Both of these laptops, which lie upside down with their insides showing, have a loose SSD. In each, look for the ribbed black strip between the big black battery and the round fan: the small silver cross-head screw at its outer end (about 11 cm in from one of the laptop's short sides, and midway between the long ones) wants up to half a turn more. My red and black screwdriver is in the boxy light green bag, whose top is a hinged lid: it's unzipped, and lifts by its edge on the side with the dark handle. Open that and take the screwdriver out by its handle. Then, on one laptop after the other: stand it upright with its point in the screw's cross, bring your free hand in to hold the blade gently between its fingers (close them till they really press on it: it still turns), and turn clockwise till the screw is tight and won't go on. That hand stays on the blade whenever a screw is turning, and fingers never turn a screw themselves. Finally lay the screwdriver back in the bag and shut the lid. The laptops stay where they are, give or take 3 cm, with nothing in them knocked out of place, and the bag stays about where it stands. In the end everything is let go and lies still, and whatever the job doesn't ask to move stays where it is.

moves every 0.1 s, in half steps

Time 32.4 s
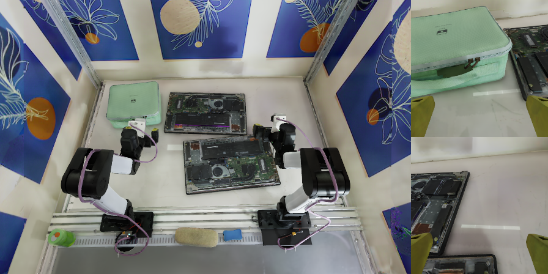C559 R565719396485542589599513510093 L426719390500539592600507497093

L498502507500496497494
L496506515500492493494
L494512526499488491488
L493510537500486490488
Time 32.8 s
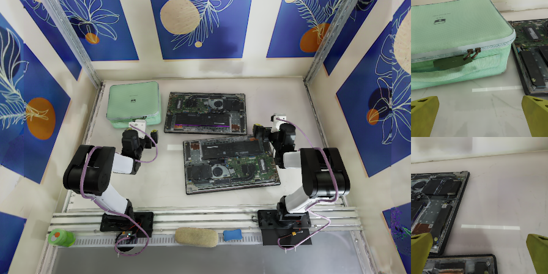C559 R565719396485542589599513510093 L426723390499543590600505499081

L491500549505484489488
L493496552505484489488
L497490554509486491488
L500486554510490493488
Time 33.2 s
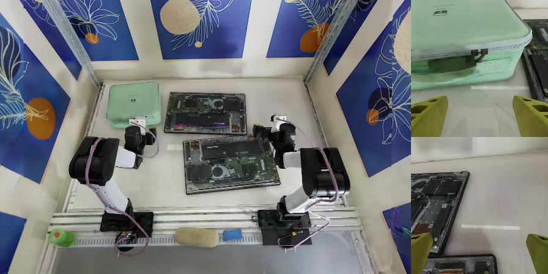C559 R565719396485542589599513510093 L425726396496545589600501504063

L499484550511492495488
L498480548515494497488
L498476538515494497488
L497472537516496498488
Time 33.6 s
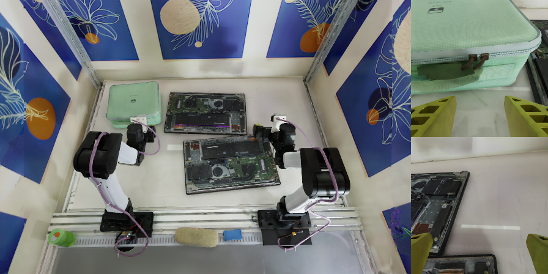C559 R565719396485542589599513510093 L425728399495545589600500505045

L495470538516496498488
L496468542516496498488
L495472541516496498488
L495474541514496499488
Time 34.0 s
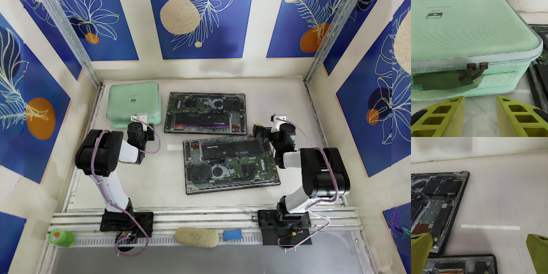C559 R565719396485542589599513510093 L425728402495543590600499505028

L495478538514496499488
L496476532514496499488
L496474528514496499489
L496472525513496501491
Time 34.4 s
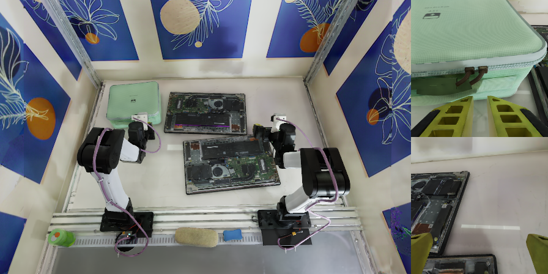C559 R565719396485542589599513510093 L426728403495542590600499505010

L495472524512496499493
L496472522512496499495
L496474522512496499500
L496478518510496500500
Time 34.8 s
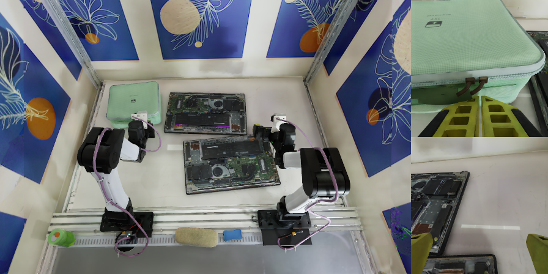C559 R565719396485542589599513510093 L425726405495539592600499506000

L497486512507498500500
L498494504
hold
hold
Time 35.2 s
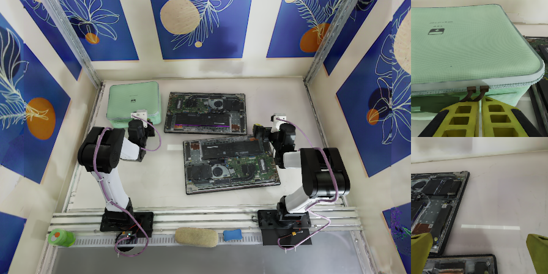C559 R565719396485542589599513510093 L425725406494537593600499507000

hold
L500494503503500500500
L499488506504500499500
L498482507509498499500
L499476508512498499500
L498470511514498499500
L498466511514498499500
L498464511516498501500
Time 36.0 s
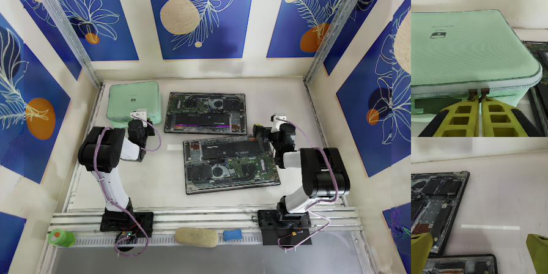C559 R565719396485542589599513510093 L425724407494535594600498507000

L497460512517498500500
L497456512520498500500
L498452514520498500500
L497450512522498499500
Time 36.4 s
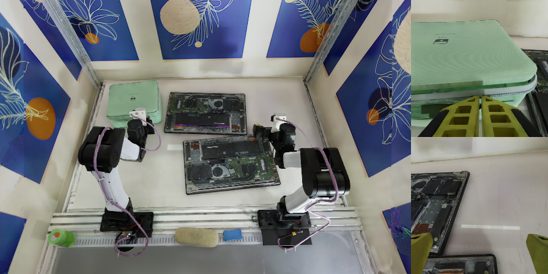C559 R565719396485542589599513510093 L425720408494529595600497507000

L497450512522498499500
L497458510517498500500
L498466507513500501500
L499476506510500500500
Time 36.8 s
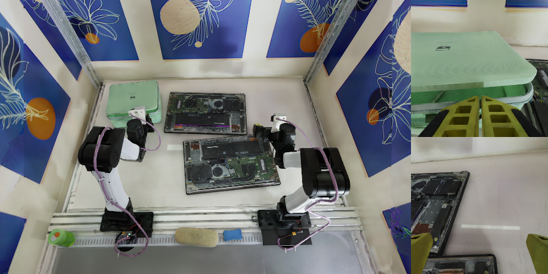C559 R565719396485542589599513510093 L425717409493524597600497508000

L498478504507500500500
L498480504507500500500
L500482503506500501500
L500484503
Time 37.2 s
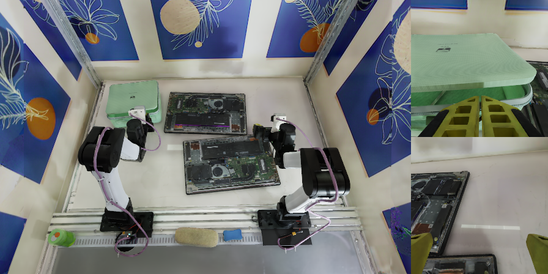C559 R565719396485542589599513510093 L425717409493523597600496508000

L500486503
L500488503
L498490501
L498490501
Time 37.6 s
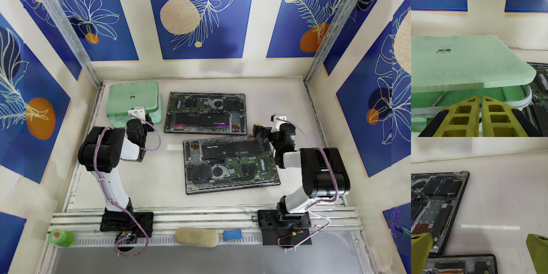C559 R565719396485542589599513510093 L425716409493522597600496508000

L498492501
L498492501
L498492501
L498492501
L498492501
L500492500
L500494500
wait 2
